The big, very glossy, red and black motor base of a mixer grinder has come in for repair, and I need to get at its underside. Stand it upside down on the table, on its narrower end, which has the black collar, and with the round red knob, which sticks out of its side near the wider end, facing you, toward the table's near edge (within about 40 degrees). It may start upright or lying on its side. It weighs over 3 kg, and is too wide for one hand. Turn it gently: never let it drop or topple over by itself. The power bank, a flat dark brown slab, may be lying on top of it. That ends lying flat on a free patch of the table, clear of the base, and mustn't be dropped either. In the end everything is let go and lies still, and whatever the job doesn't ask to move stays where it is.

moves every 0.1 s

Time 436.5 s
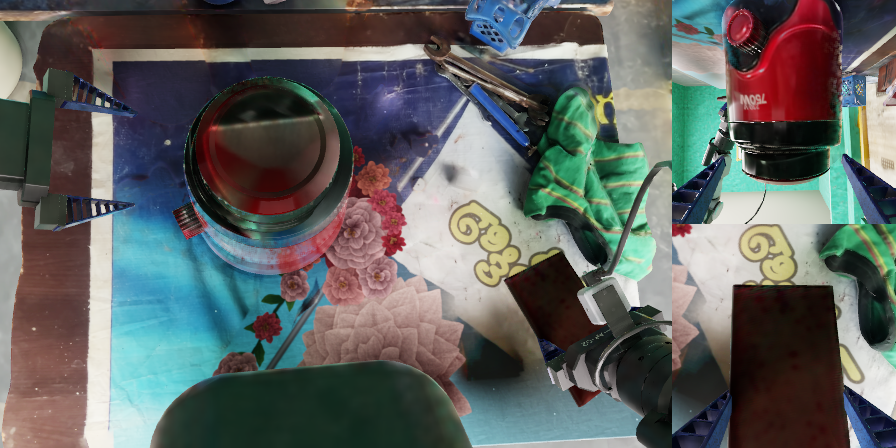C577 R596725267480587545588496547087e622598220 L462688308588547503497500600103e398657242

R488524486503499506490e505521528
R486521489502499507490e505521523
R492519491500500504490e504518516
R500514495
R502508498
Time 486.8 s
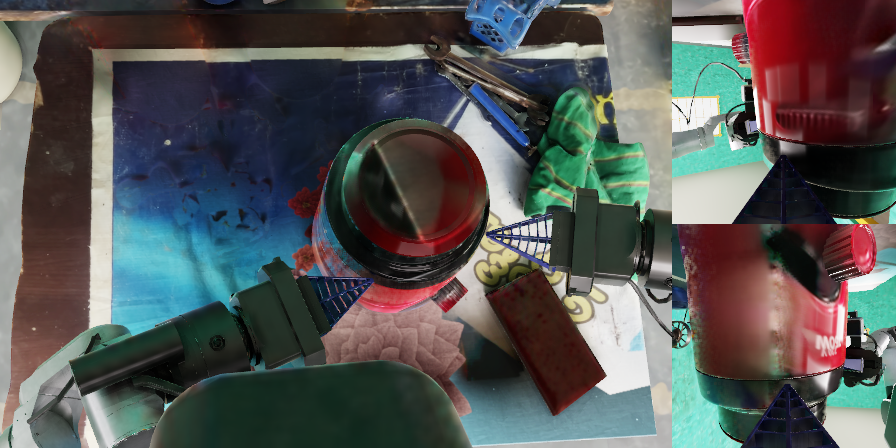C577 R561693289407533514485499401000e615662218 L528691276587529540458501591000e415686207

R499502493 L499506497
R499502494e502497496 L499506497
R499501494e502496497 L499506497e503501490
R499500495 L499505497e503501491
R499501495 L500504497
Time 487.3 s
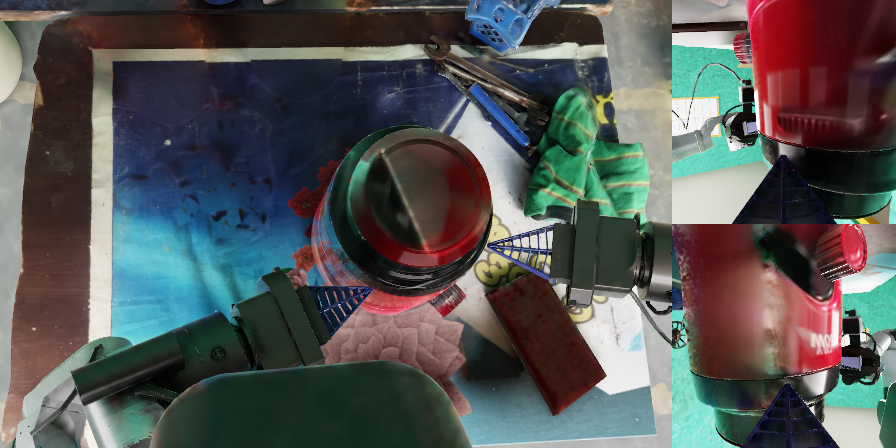C577 R562695287407533514485499401000e616661216 L528693274587529541457500590000e415686203

R500501497 L501503496
R501501498 L502504494
R502501498 L502503493499501500500
R503501498 L501501494498501500500
R502500499 L500501496
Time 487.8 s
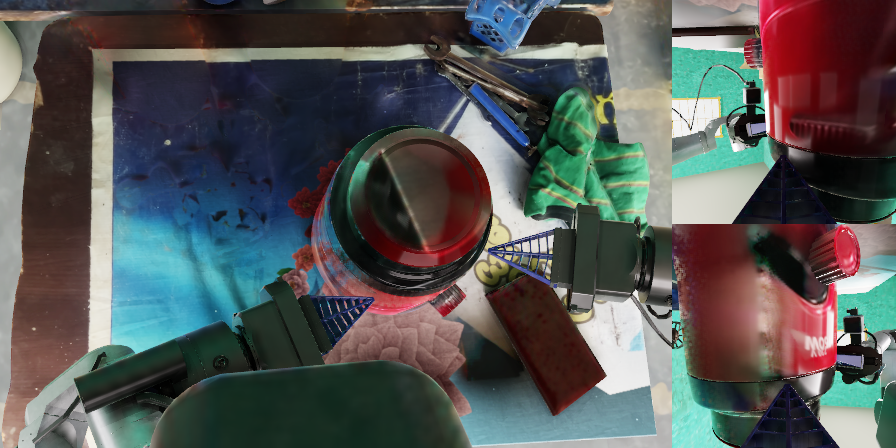C577 R562695285406532514485499401000e616661215 L528695271587530540458501591000e415686201

R503500499 L499500496
R505499499e504494501 L498500495
R506499499e505493501 L498499495
R505501498 L498499496
R507497497 L497496493
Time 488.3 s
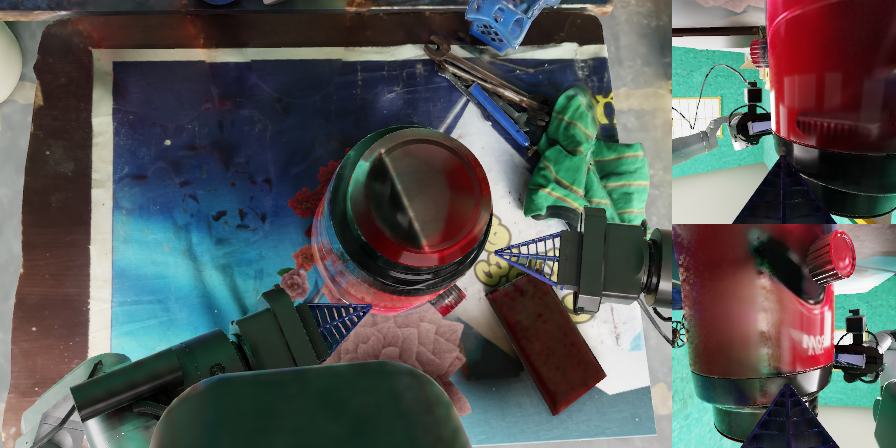C577 R564695285406532514485499401000e617659215 L528694269587530540458502591000e415685199

R510492496 L496493491
R509493498 L497494493
R504497500 L498497498
hold
hold
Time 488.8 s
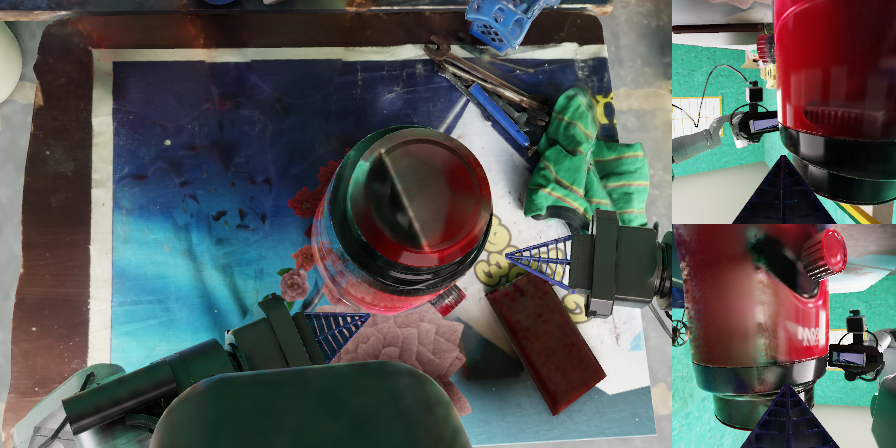C577 R566693284406532514485499401000e618658215 L527692267587530539458502591000e414684198

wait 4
R501500503500498499540 L496496502499502502539
R502500505500497499540 L493492504499502503539
R501500506500497499540 L492487507500502504529
R501501505500497499540 L492488506499503504510
R501501505500497499540 L492487507500503504500
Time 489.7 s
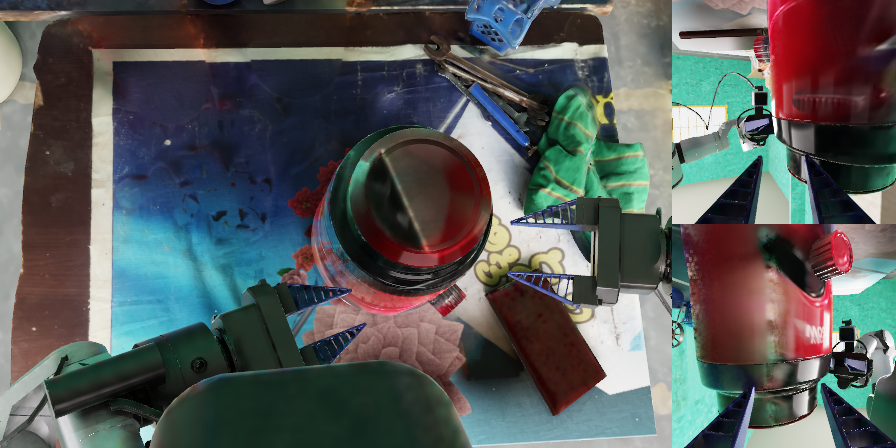C577 R567692286406534510489500401066e618657220 L523689269586537535462502592038e411683204

R502502506500497499540e503492515 L492488507500502504500
R502501506500496499529e503491516 L492487506500502504500
R501502505499497498515 L493490505500502503500
R500501505500497499500 L494490506500502503500
R500501505500497499500 L494490507499502504500
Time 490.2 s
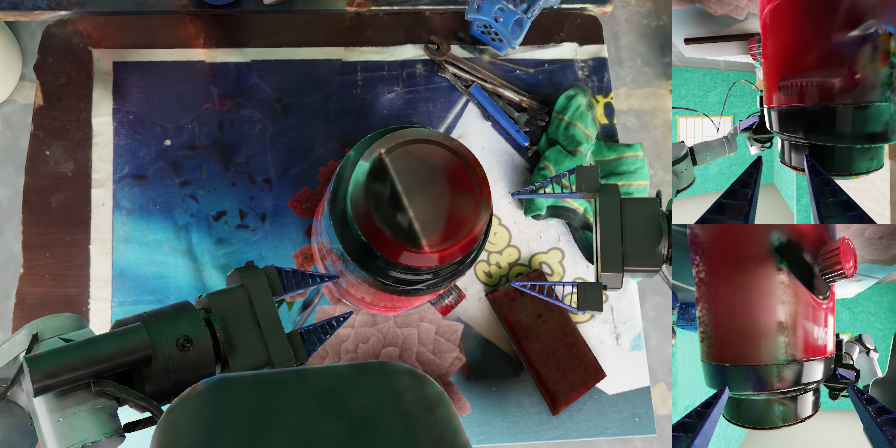C577 R568693289407535505495500400102e619655227 L519684271585543531465501594039e408681214

R500501506500497499500 L494487508500503504500
R501501506500497499500 L494487508500503504500
R501501506500497499500e501491516 L494488509500502504500e500494524
R501501506500497499500e501490516 L494488509500502505500e501494524
R501503505499497498500 L494488509499502504500
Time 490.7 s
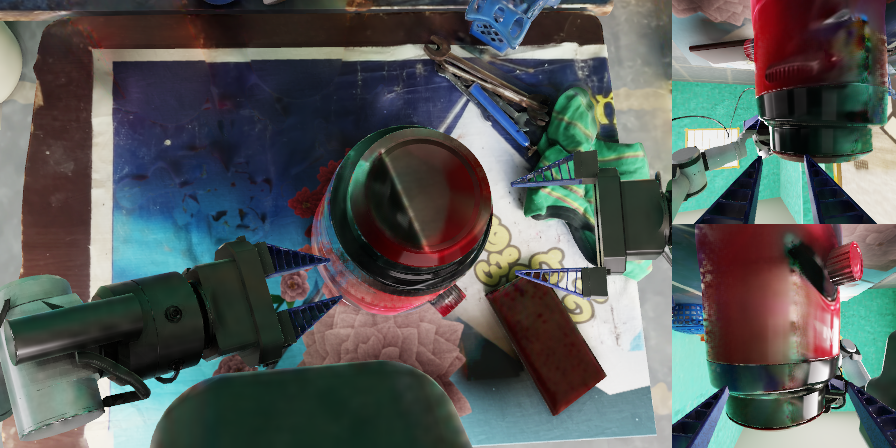C577 R569693292407537500500500400102e618653234 L516678275582550527469500595039e407677227

R500502503 L496491506
R499501504500497499500 L498493508500501503500
R497501505500496499500 L499491509499502504500
R496500507500497499500e498494514 L499488512499503504500
R497501506500497499500e498492513 L499489512499503504500
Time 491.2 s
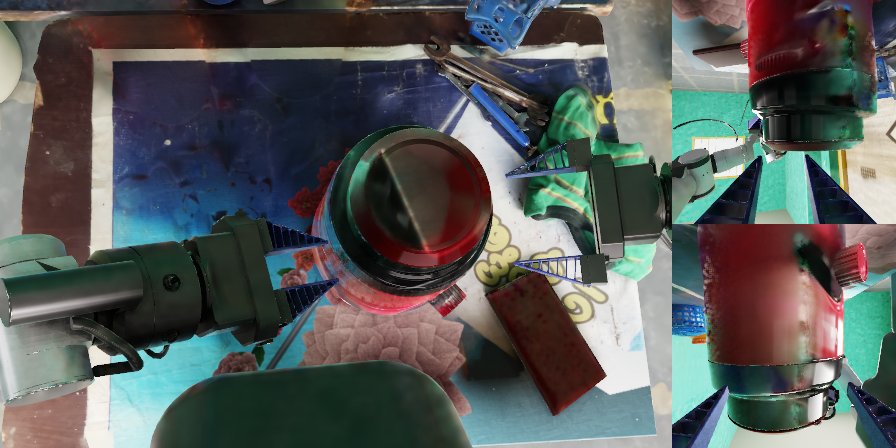C577 R568693295408538495505500400102e617652241 L515674279580556523473500596039e408672238

R498502505500497498500 L499489512499502505500
R497501505500497499500 L500489512499502505500
R497501505500497499500 L500489511500502504500
R497502504 L500491509500502503500
R497501504500497499500 L500492508499502502500
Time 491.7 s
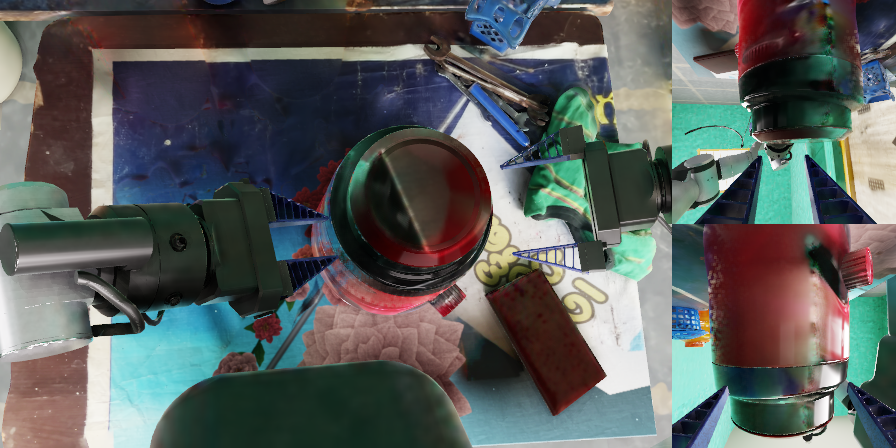C577 R567693297409540491510500400102e615650246 L515669284576562519476500597039e410665249

R497501503500497499500e497493512 L501493508499502502500
R496500504e498492511 L501493508500501503500
R499503502499498499500 L501493507500501503500
R498502502 L501494505499502502500
R497501503500498499500 L501495505
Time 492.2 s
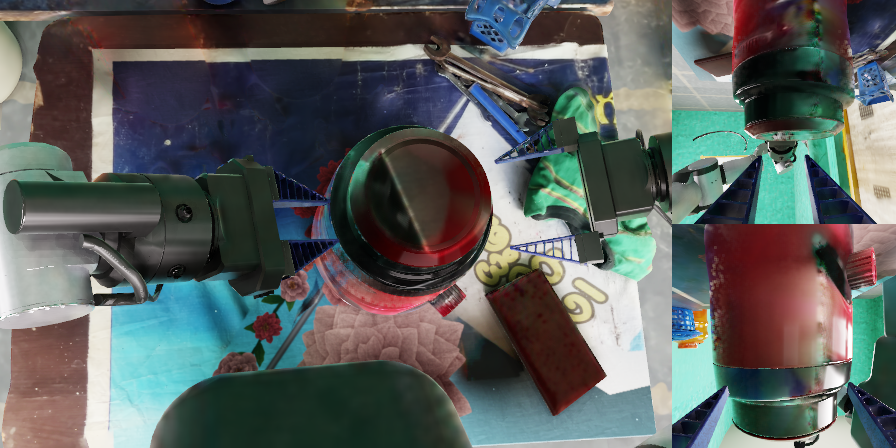C577 R566693299410541488513500401102e613649251 L515667287574565517478500598039e412660255

R498501502 L501495505500501502500
R498501502 L501495504
R498502501500499500500 L502496503499501501500
R498501501500498500500e498494508 L501497503499502502500
R498501502e498492508 L501496503
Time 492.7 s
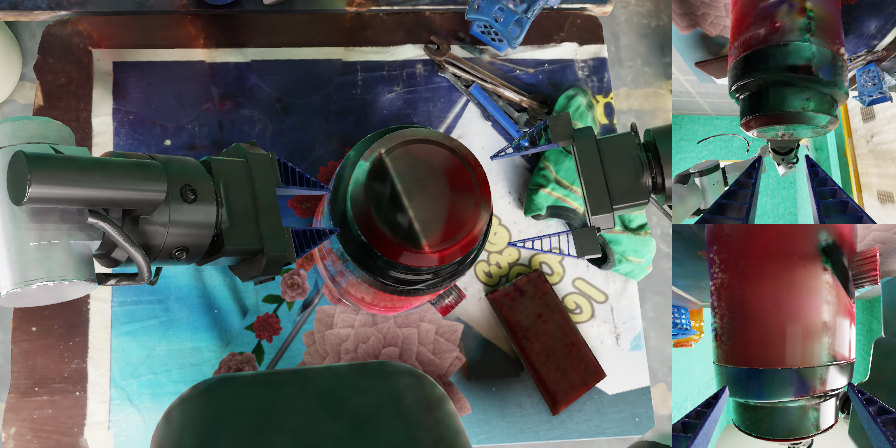C577 R565693300410541486515501401102e612648253 L515665290572568515480500598039e413657258

R500503502499499498500 L501496503
R499502501 L501497503499501501500
R498500501500499499500 L501496503
R498501501 L502496504500501502500
R498501502500498500500 L501497503
